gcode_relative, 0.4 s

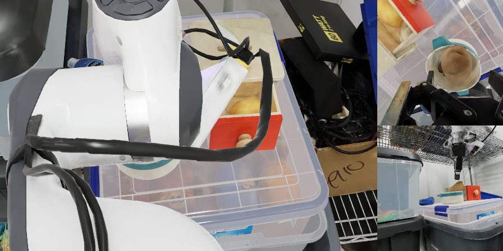R 639 17 376, 29 -1 -96, -78 57 -25, 86. Camera 146 -5 1009, 61 -4 -79, -6 -100 0

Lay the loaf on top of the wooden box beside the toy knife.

G91 G1 X2.7 Y-0.3 Z-15.8 A-0.3 B1.0 C0.4 S85.9
